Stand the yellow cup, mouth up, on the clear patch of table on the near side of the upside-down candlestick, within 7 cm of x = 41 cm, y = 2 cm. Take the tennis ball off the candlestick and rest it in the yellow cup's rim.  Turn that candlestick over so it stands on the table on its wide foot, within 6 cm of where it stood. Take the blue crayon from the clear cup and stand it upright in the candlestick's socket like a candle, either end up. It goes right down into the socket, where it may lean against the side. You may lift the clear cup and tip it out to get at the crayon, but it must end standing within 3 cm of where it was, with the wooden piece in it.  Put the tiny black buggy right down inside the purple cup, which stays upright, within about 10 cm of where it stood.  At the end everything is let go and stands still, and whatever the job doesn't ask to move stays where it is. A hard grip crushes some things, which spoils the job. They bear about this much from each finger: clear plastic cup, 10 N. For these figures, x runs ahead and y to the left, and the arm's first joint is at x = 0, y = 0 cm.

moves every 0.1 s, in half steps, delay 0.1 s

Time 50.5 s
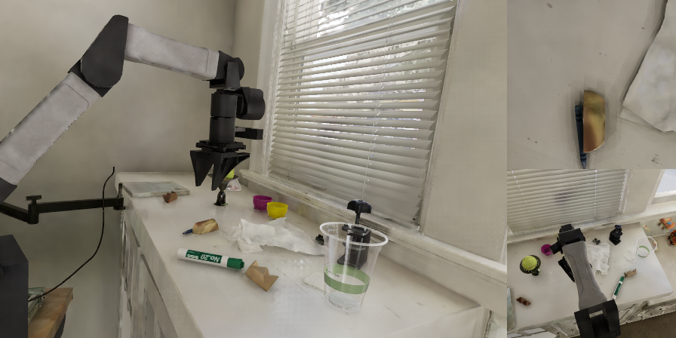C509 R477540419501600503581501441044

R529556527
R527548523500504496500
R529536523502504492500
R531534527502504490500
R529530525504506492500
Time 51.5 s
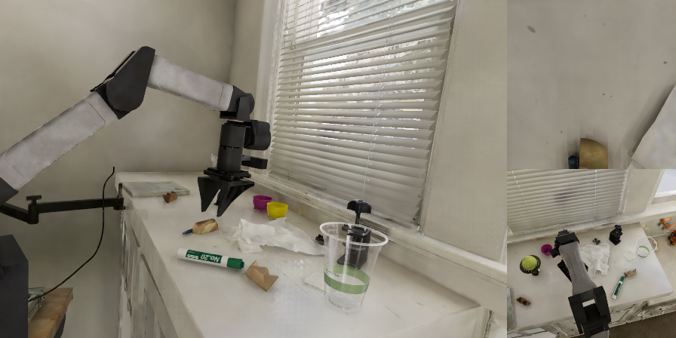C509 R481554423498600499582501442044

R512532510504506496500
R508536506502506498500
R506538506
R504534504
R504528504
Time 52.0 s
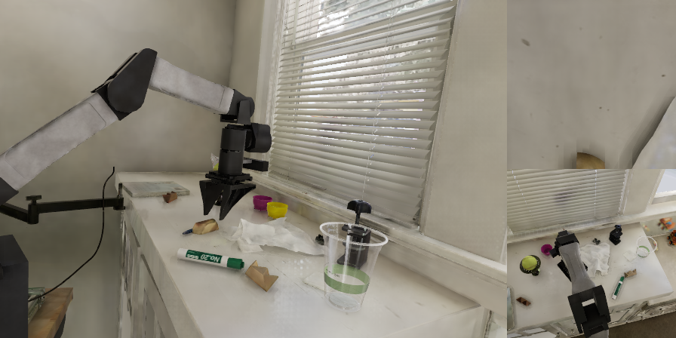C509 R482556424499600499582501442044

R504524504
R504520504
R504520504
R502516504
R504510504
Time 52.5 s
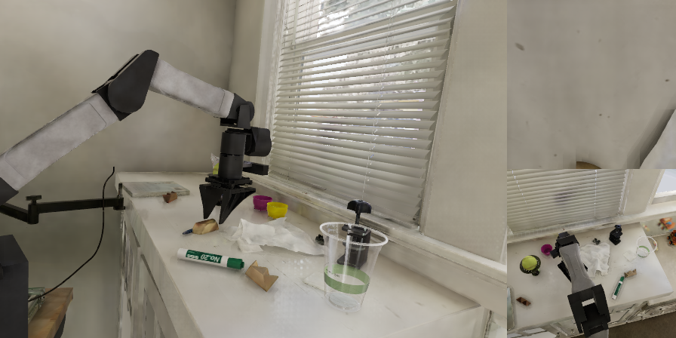C509 R482558424499600499581501441044

R502506502
hold
hold
hold
hold
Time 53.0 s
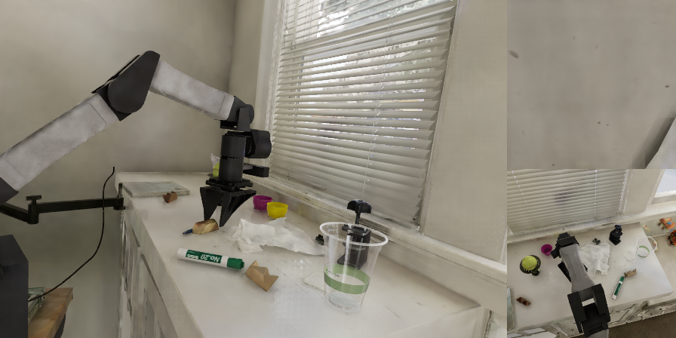C509 R482560424500600500580500440044

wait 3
R496500500
R496502500500500500495
R494502500500500498495
R498498502502500498490
R502492504502500496490
R506484508504500494495
R506484508504500494490
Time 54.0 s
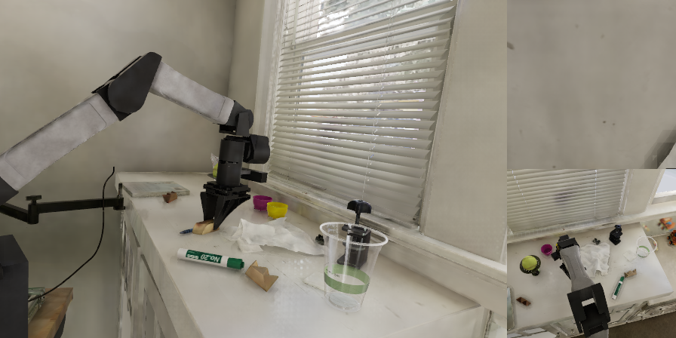C509 R481562423498600499580501440029

R506484506504500494490
R504484506504500494490
R504484504502500496492
R502484504502500496495
R502484504502500496492
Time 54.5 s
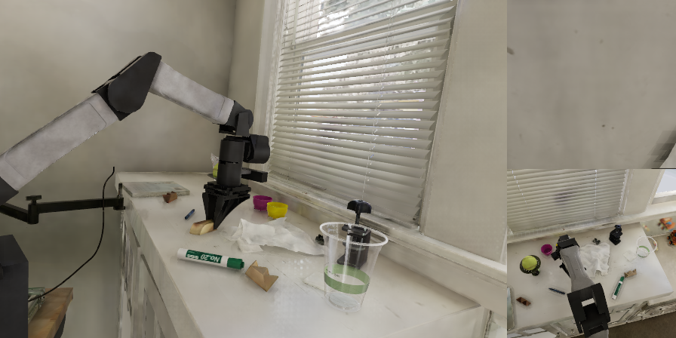C509 R481562424498600499580501440015

R502484502502500496495
R502488502502500498495
R506476500504500496505
R508464498506500494500
R518440490510504486500
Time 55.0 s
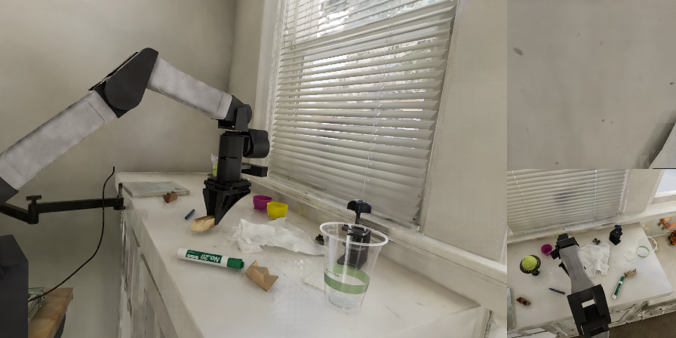C509 R482559424501600501580500440015

R528418481514508480500
R545414459517518474500
R560424433517528472500
R566450418515532478500
R566468420512532482500
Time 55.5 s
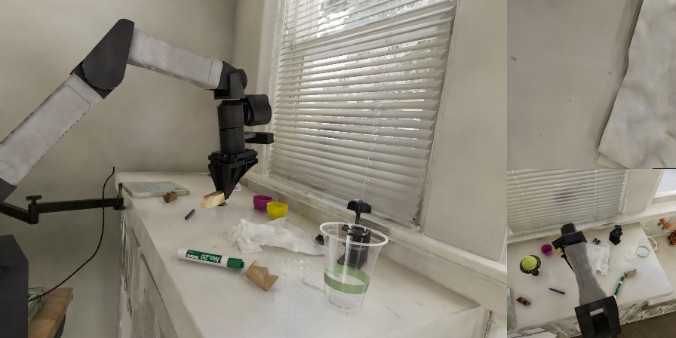C509 R489541418519598511573493432015

R560478429510530484500
R556480435510528484500
R554474437512528482500
R558468433512528480500
R560466431512528480500
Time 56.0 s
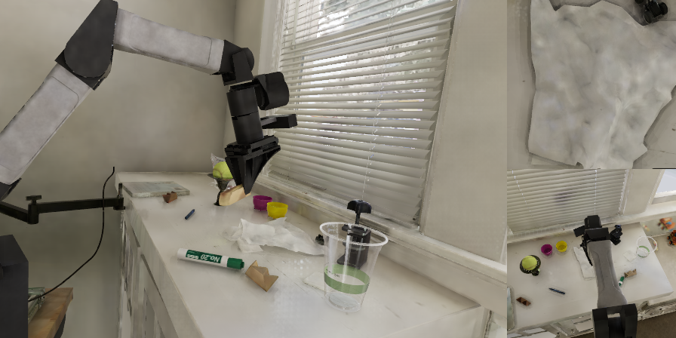C509 R499536406531594512559491420015

R560468431512528480500
R560470433512528480500
R564466434513528478500
R566458434515528476500
R568454436515528474500
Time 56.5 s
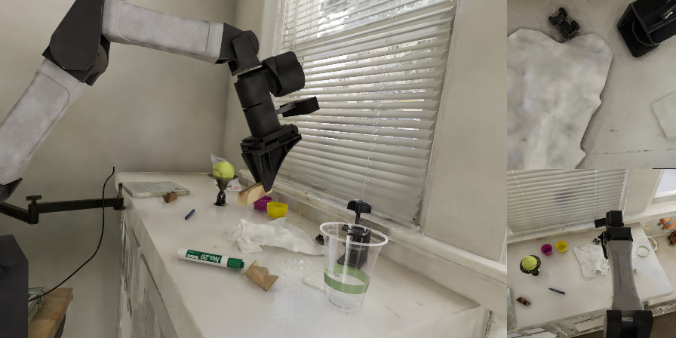C509 R510531392544589510540490409015

R572448436515526470500
R574446434515526468500
R572448436515526470500
R572444434515526468500
R576446434515526468500
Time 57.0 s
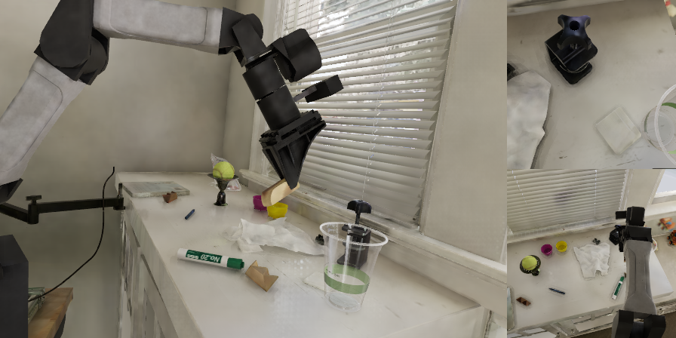C509 R521524378559581506521492403015

R574456436515526470500
R574462432513526472500
R574476434513524474500
R570490436511522478500
R557512451508516486500
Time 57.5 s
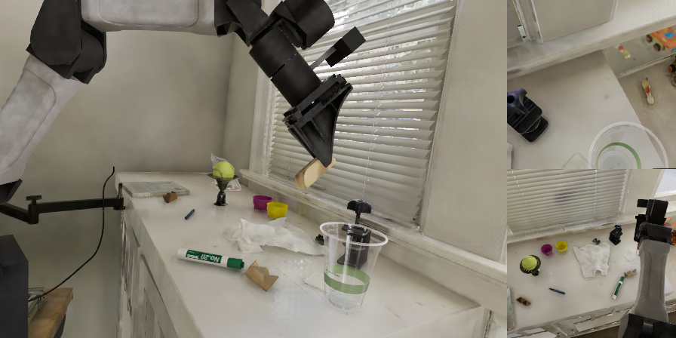C509 R532512366574567500503496400015

R553532459508514492500
R549538463506512496500
R549540463506512498500
R545538461504512498500
R537534465504510498500
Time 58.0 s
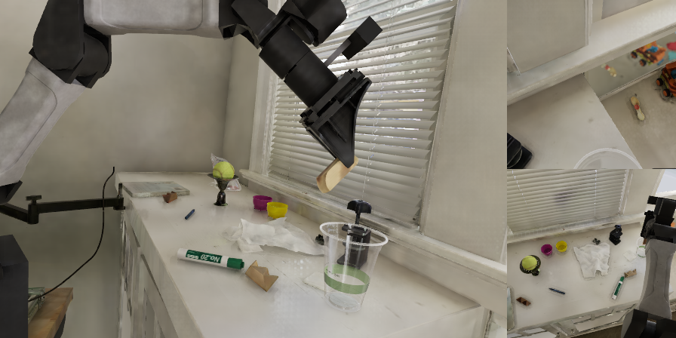C509 R538513362578563497497499400015

R531536473502506500500
R529540477502506502500
R529548479502504504500
R529554477502504506500
R527552477502504506500
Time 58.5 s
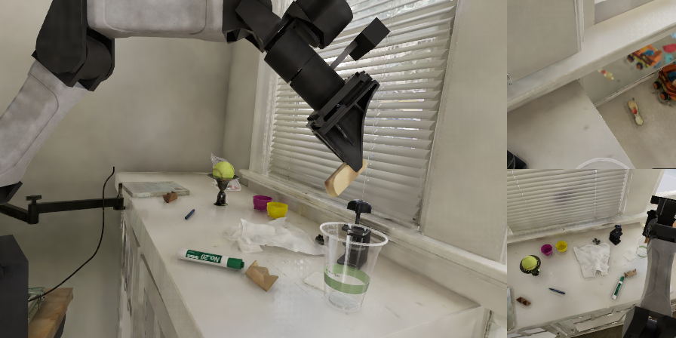C509 R539514360578562496495500400015

R525544477502504504500
R521536479
R520532481
R518532482
R518534482
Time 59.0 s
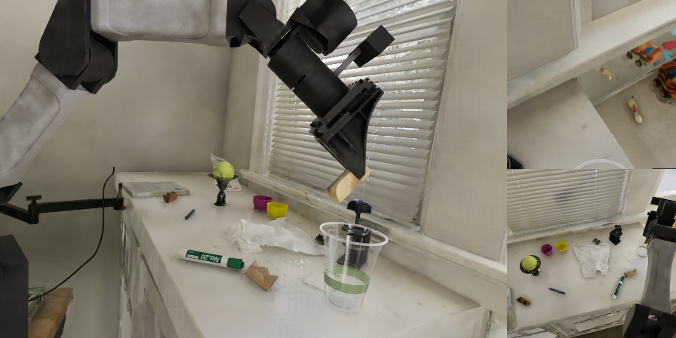C509 R540515360578562496494501400015

R516534482
R514532484
R508522490
R504506496
R502494502
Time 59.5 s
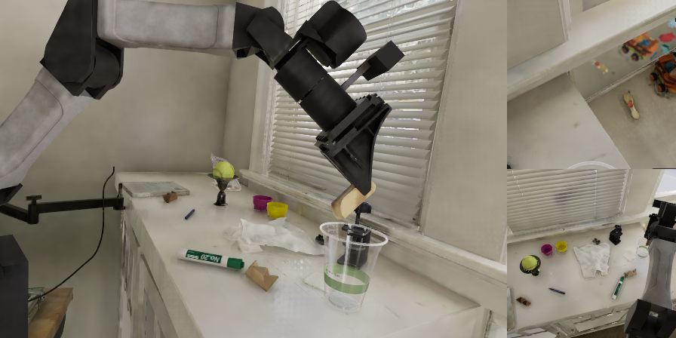C509 R542521357576564495492501400015

R502490504
R500494504
R500496504
R498498504
R498498504
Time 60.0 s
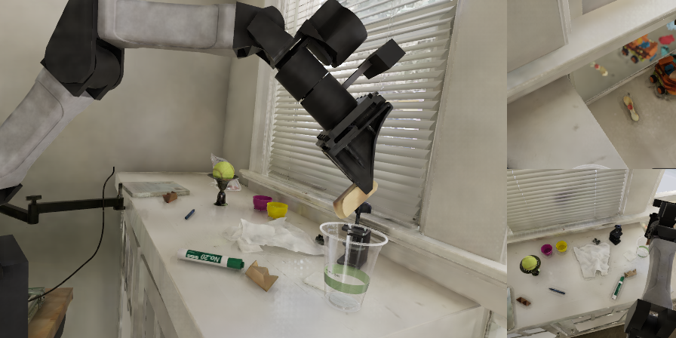C509 R543520357577564494492501400015

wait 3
R500512502500500502500
R500526500500500504500
R502550500500500506500
R502572500500500510500
R498590500500500514500
R498590500500500512500
R500582498500500510500
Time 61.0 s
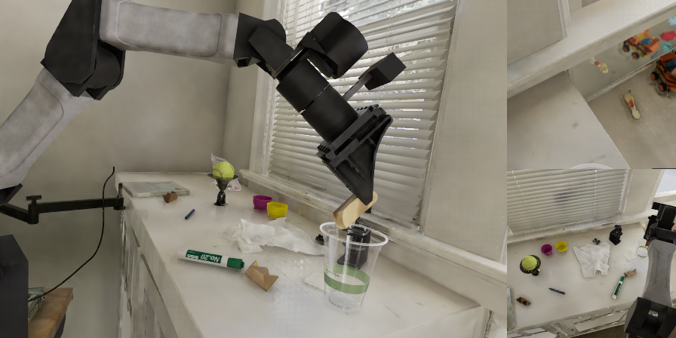C509 R543526357576565495492501400015

R500578498500500510500
R500568498500500508500
R500564500500500506500
R498564500500500508500
R496556500500500508500
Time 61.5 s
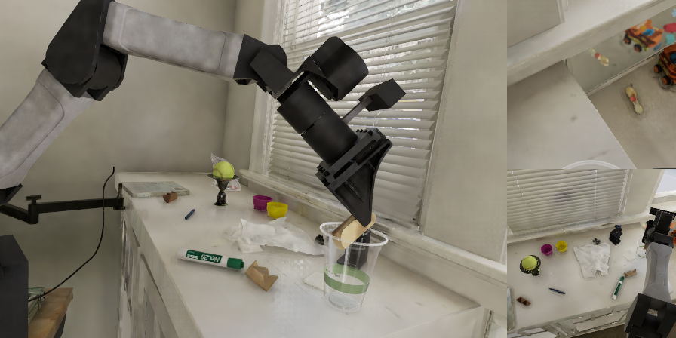C509 R544532357575565495492501400015

R496550500500500508500
R496554500500500508500
R494562500500500508500
R492562500500500510500
R490556500500500510500
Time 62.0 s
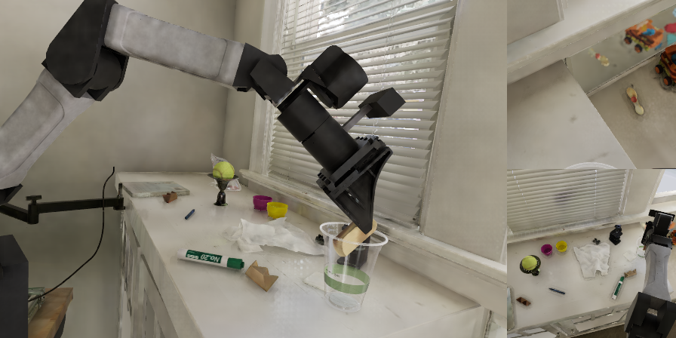C509 R544535357576565495492501400015

R492546498500500508500
R492542500500500508500
R490542500500500510500
R490540500500500510500
R490538500500500510500
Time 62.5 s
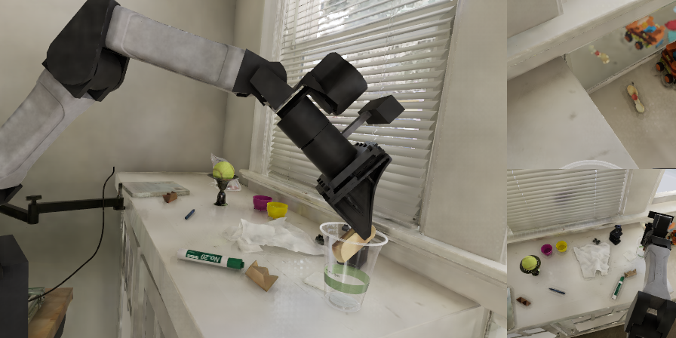C509 R544537357576565495492501400015

R492532500500500508500
R494520500
R498506498
R500496498
R500494500
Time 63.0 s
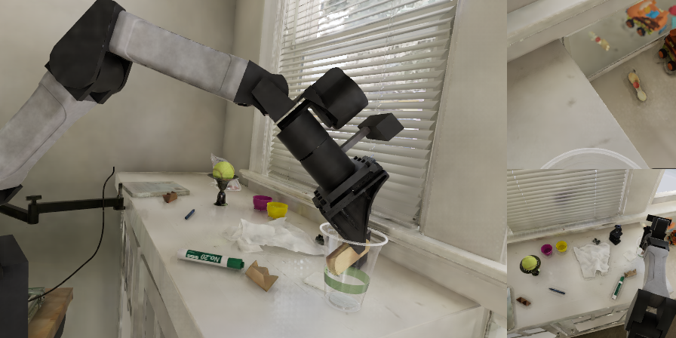C509 R543542357573568495492501400015

R500494500
R500494500
R500494500
R500496500
R500496500
R500494500
R500496500
R500496500500500500514
R500496500500500500512
R500496500500500500508
R500496500
R496474500500500494500
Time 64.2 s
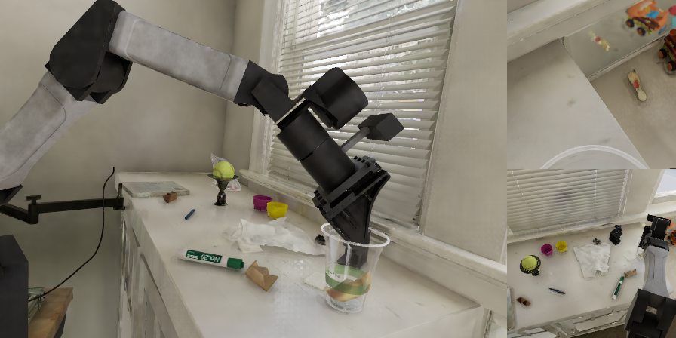C509 R543542357573568495492501400026

R492450500498500490500
R484418504498500484500
R478384509499498478500
R475368525499490472500
R475372543499482472500
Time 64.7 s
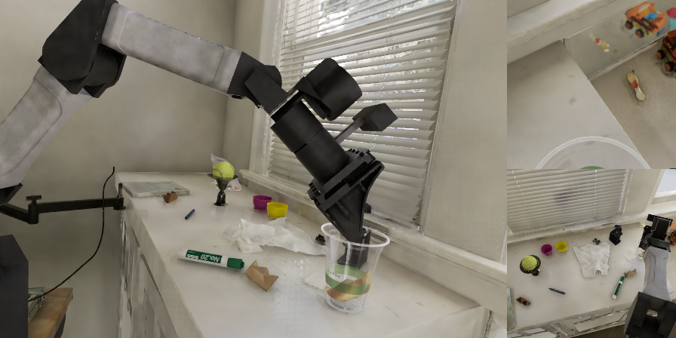C509 R540537357575566495492501400026

R474414569499470478508
R476456595500458486508
R480484590500460492500
R480494592502458494504
R480488592502456492500
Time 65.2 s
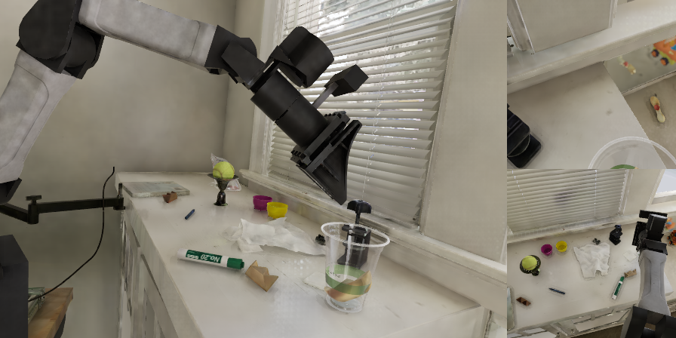C509 R536527368579561506508500400035

R480476584502460488500
R480468592502456486506
R478466597502454486506
R480466590502456486500
R478472593502456488505
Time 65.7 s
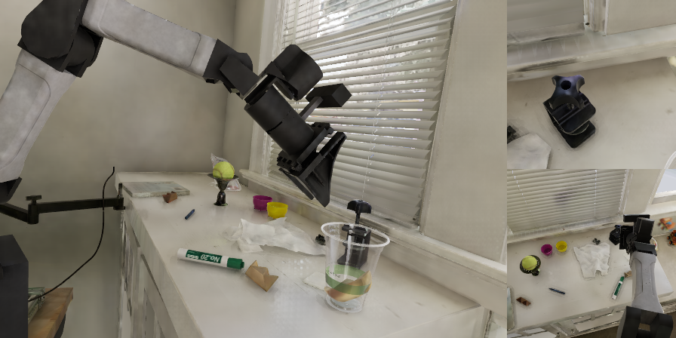C509 R532531383574562525530502405045

R474476597502454488505
R476476587502458488500
R472480591502456490506
R472482595502454490506
R472484585502458492500
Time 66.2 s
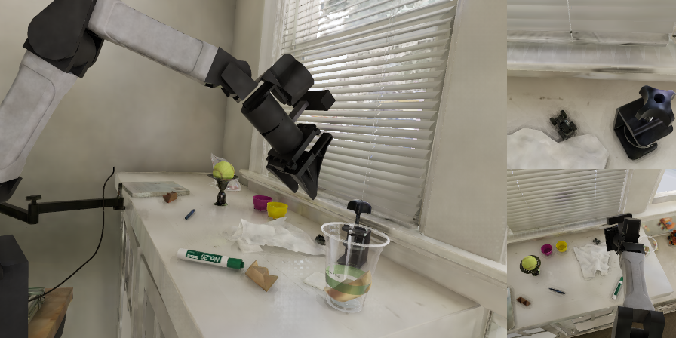C509 R528532398567561542552502415054

R470490591502456494505
R468496593502454496505
R472500585502458496500
R470506589502456500505
R470512591500454502505
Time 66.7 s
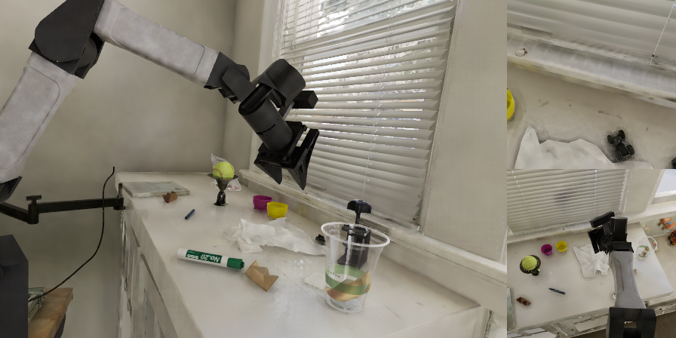C509 R523531416556558559573499432062

R472516583500458502500
R468516579500458504505
R466516571500462504505
R472512563500466504500
R473510555500470504500
